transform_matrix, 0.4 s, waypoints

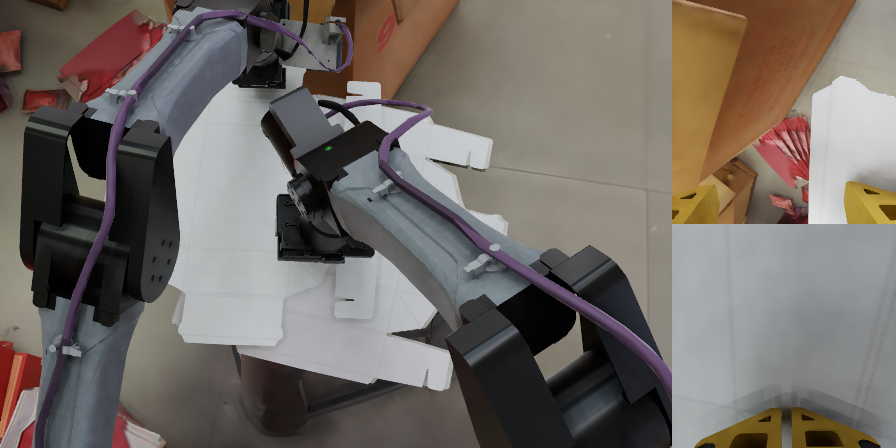R 334 58 16, 1 19 -98, 12 -97 -19, 0. L 604 147 15, 51 3 -86, -86 -4 -51, 52. Camera 118 7 700, 34 4 -94, 10 -99 0
right matrix: 0.993 0.115 0.008 0.334 0.111 -0.975 0.194 0.058 0.030 -0.192 -0.981 0.016; gripper: 0.000
left matrix: 0.052 -0.858 0.511 0.604 -0.999 -0.045 0.026 0.147 0.001 -0.512 -0.859 0.015; gripper: 0.052

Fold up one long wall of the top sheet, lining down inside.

right matrix: 0.993 0.117 -0.025 0.330 0.120 -0.973 0.199 0.060 -0.001 -0.200 -0.980 0.041
left matrix: 0.194 -0.882 0.429 0.576 -0.976 -0.216 -0.003 0.167 0.095 -0.419 -0.903 0.053; gripper: 0.042
